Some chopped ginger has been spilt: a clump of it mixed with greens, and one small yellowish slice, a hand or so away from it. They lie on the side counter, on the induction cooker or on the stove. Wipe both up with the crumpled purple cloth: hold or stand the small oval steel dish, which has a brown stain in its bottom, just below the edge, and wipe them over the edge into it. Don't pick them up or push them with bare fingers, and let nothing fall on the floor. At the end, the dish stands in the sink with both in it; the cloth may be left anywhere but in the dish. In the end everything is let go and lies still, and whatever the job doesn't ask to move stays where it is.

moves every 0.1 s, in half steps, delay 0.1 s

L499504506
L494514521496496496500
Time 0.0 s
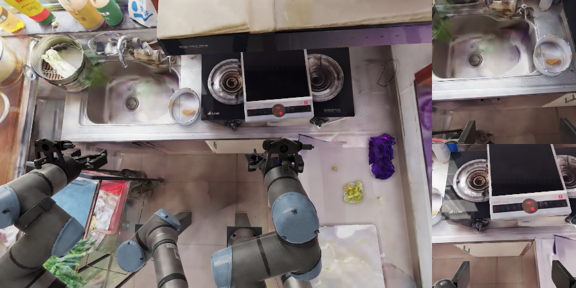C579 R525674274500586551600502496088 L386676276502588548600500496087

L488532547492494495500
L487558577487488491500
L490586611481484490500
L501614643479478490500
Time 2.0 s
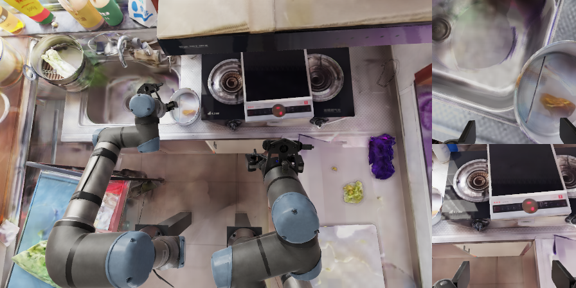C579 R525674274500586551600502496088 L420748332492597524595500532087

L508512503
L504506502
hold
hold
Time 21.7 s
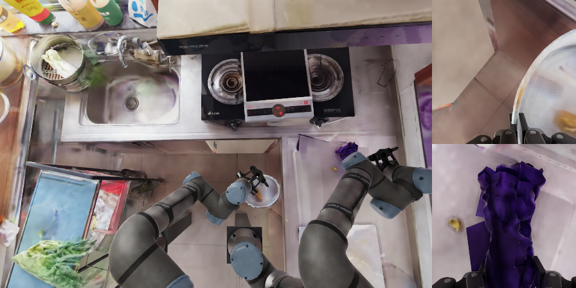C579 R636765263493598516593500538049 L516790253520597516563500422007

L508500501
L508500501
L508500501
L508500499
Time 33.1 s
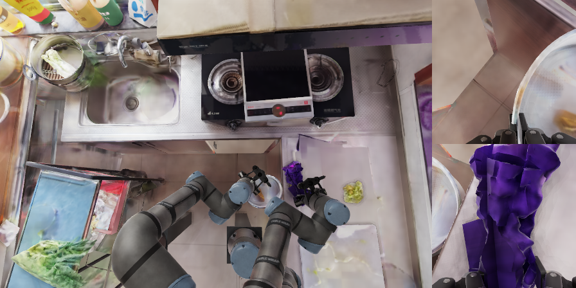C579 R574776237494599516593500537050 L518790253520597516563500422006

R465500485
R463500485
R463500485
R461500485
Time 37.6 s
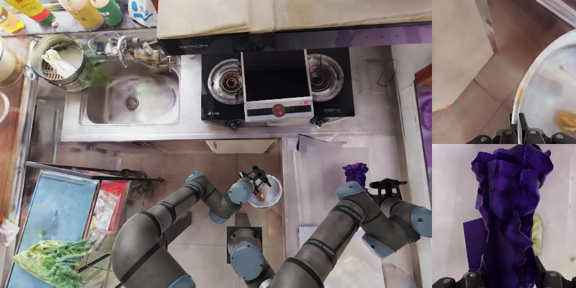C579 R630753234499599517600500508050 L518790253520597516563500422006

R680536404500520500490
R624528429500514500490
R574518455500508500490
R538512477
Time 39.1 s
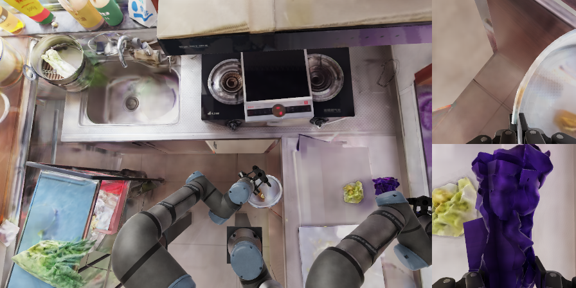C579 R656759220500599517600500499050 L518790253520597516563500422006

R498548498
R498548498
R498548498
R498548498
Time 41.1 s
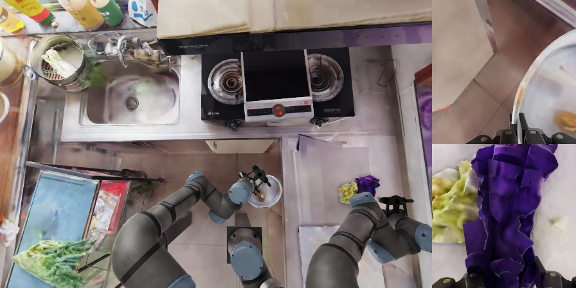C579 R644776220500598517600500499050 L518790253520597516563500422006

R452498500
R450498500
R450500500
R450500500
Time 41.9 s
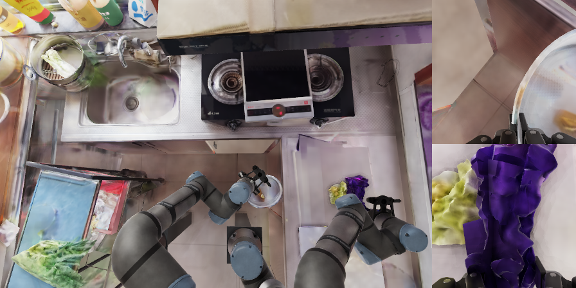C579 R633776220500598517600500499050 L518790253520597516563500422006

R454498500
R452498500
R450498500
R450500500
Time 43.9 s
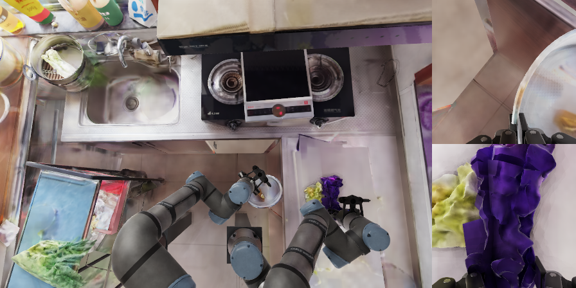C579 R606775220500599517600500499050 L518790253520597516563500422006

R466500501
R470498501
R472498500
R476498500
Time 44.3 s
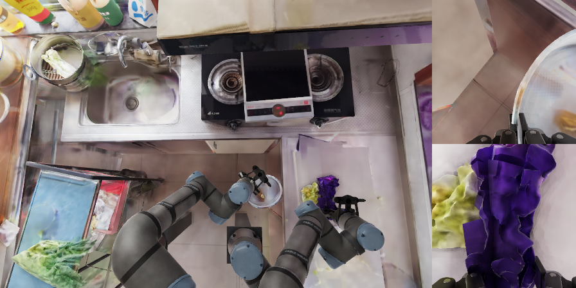C579 R602776220500599517600500499050 L518790253520597516563500422006

R478500500
R480500500
R482500500
R484500499
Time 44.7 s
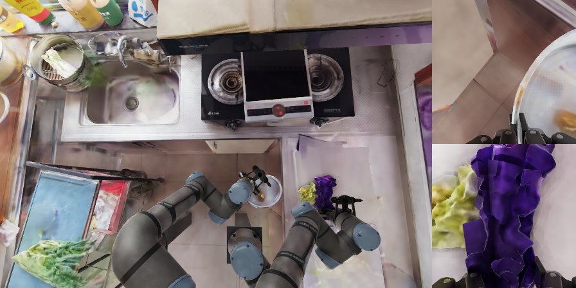C579 R600775220500599517600500499050 L518790253520597516563500422006

R484500499
R486498499
R488498499
R488498499
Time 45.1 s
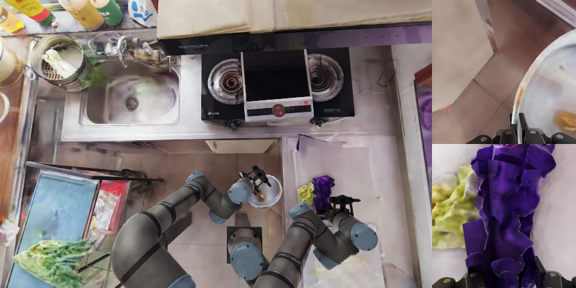C579 R598775220500598517600500499050 L518790253520597516563500422006

R490500499
R490500501
R490500501
R490500501
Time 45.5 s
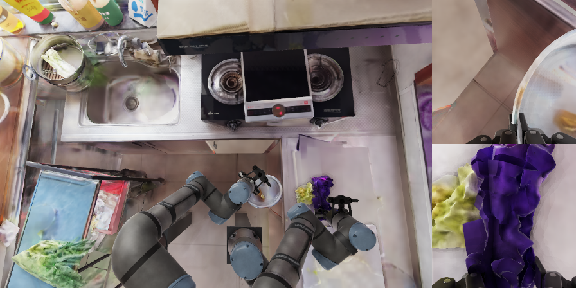C579 R596775220500599517600500499050 L518790253520597516563500422006

R492500501
R492500499
R492500499
R492498499
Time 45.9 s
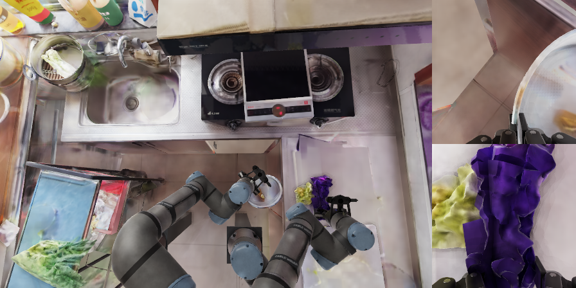C579 R595776221500598517600500499050 L518790253520597516563500422006

R490498499
R492498501
R494500501
R496500500
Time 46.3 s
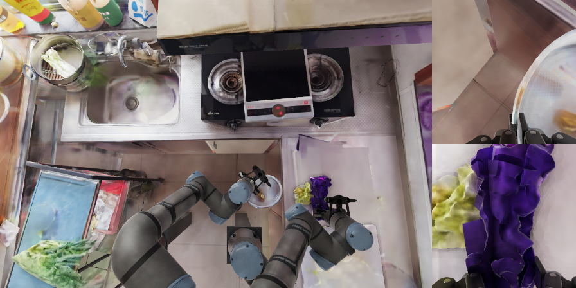C579 R595775220500598517600500499050 L518790253520597516563500422006

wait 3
R488500499 L500500496
R476500498 L499500494
R464500499 L501500490
R458500500 L501500486
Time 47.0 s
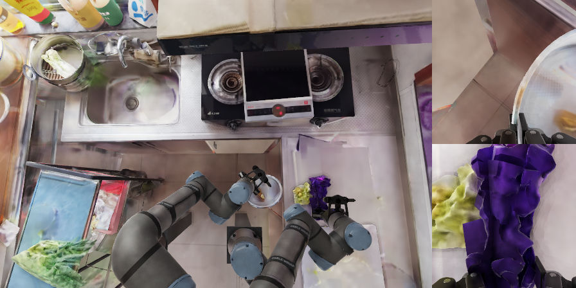C579 R593775220500599517600500499050 L518790253520597516563500422006

R454500500 L501500486
R452500500 L501498486
R452500500 L501498486
R450500500 L501498484
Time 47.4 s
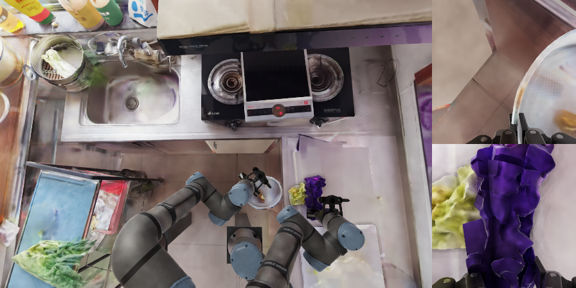C579 R588775220500599517600500499050 L518790252520597516563500422006

R460500500 L501498488
R460500500 L501500490
R460500500 L499500494
R456500500
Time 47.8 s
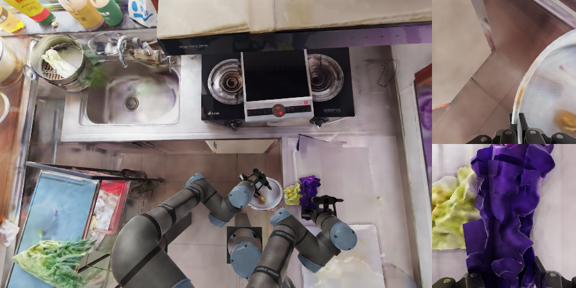C579 R582775221500598517600500499050 L518790250520597516563500422006

R454500500
R452500498
R450502498
R450502498
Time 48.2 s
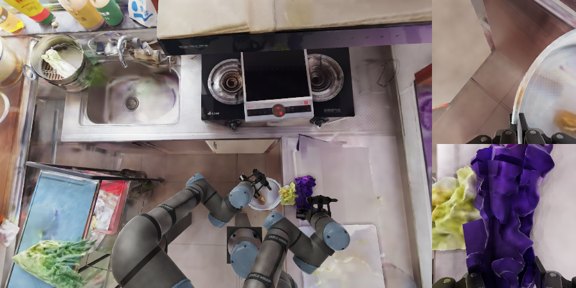C579 R577775221501598517600500499050 L518790250520597516563500422006

R450502498
R460502500
R460500500
R458500500
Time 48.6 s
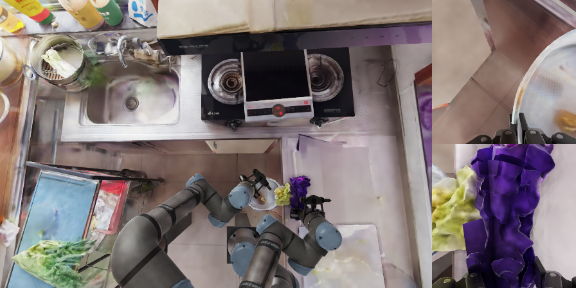C579 R571775221501598517600500499050 L518790250520597516563500422006

R456500498
R452500498
R452502498
R450502498
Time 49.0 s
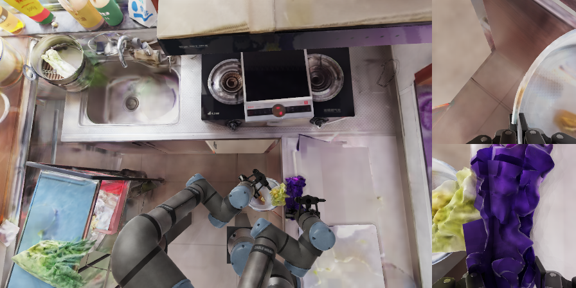C579 R566775221501598517600500499050 L518790250520597516563500422006

R450502498
R450502498
R460500500
R498474498 L460474500
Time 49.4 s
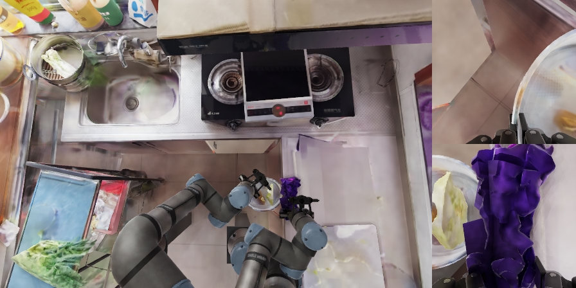C579 R560775221501598517600500499050 L518790250520597516563500422006

R534446499 L418448501
R566422498 L386414500
R588402500 L368388502
R572420500 L396406499
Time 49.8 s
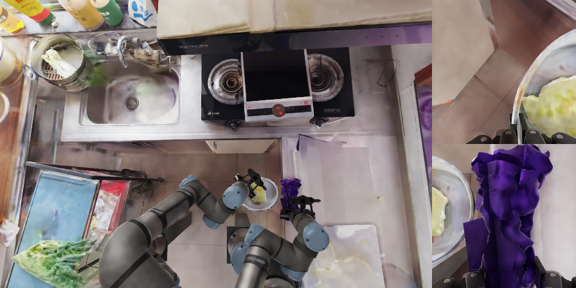C579 R562770221501599517600500499050 L511784250520597516563500422006

R578416497 L394396499
R582414497 L391390498
R592404498 L381376498
R598396497 L371366499
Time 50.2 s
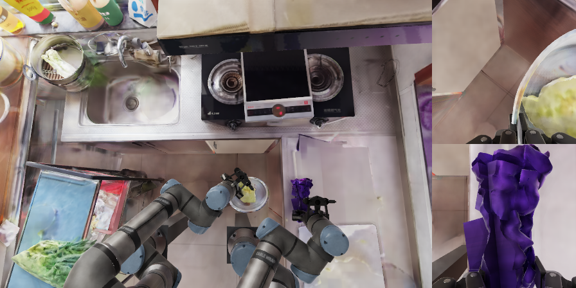C579 R572760220501598517600500499050 L497771250520597516563500422006

R578418497 L400396499
R554444497 L429428496
R532468499 L459460496
R516484499 L480482496
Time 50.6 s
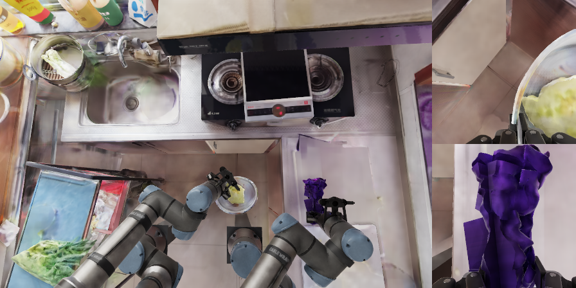C579 R581750220501599517600500499050 L485758250520597516563500422006

R508492499 L490492499
R504496500 L496498498
hold
hold
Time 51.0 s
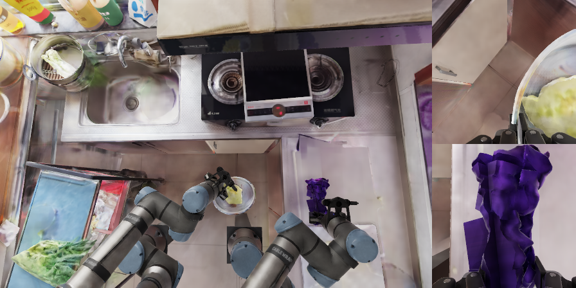C579 R583748220501599517600500499050 L483756250520597516563500422006

hold
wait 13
L495496514500498502493
L485490556500490502493
L462480616500480502493
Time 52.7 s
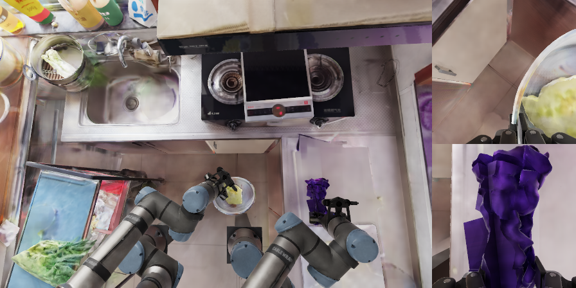C579 R583748220500599517600500499049 L483756250519597516563500423006

L430470687500466500493
L384460755500454500493
L397466716500460500493
L350462752500452500493
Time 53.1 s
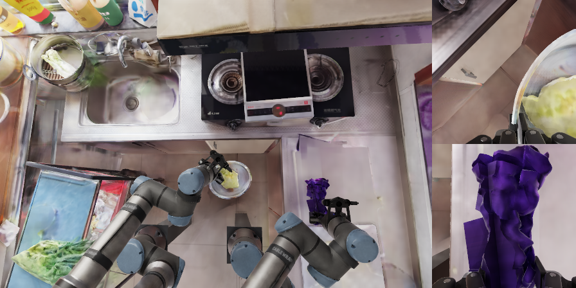C579 R583748220500599517600500499049 L476753270517597518572501431006

L378474687500464500493
L319468727500454500493
L355476671500466500493
L286472710500454500493
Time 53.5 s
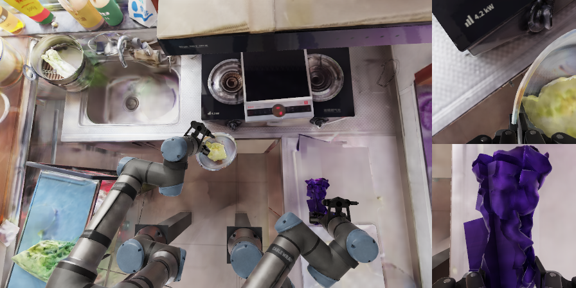C579 R583748220500599517600500499049 L460749296513597521583501445006

L327480660500464500493
L254476688500454498493
L306482642500464498493
L235480658500456498493
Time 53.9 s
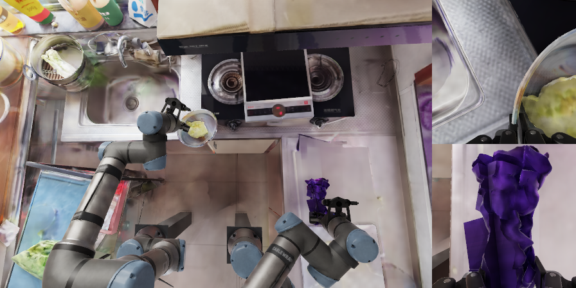C579 R583748220500599517600500499049 L437746318509597523592501460006

L291486615500466500493
L230484622500458500493
L291490587500468500493
L243488587500462500493
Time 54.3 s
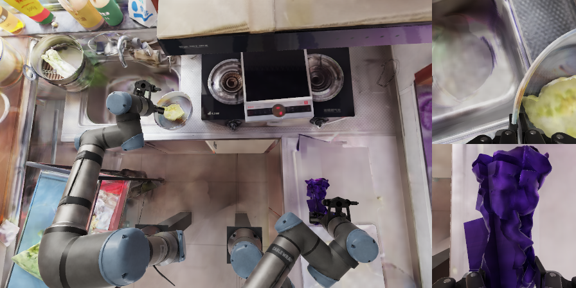C579 R583748220500599517600500499049 L409744335506597525597501475006

L304492559500472500493
L276492556500468500493
L281494543500470500493
L308496533500474500493
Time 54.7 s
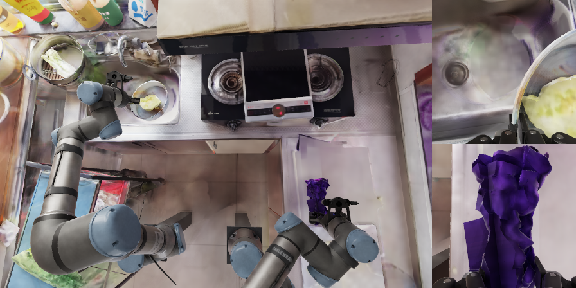C579 R583748220500599517600500499049 L382742343502597525599501489006

L361498520500482500493
L413500512500488498493
L454500506500494498493
L478502504
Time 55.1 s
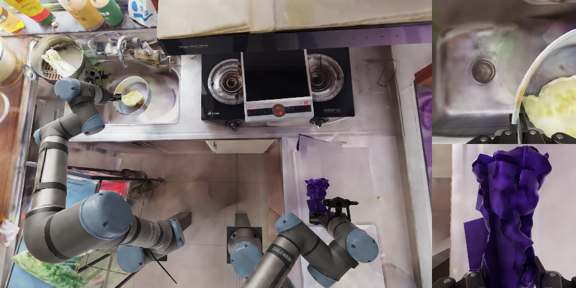C579 R583748220500599517600500499049 L363742346500597525600501497006

L490502501
L496502500
hold
hold
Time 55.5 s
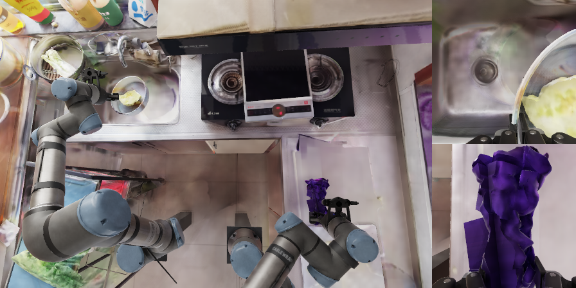C579 R583748220500599517600500499049 L361742347500597525600500498006

L499518510
L493564533
L489632561
L487708585
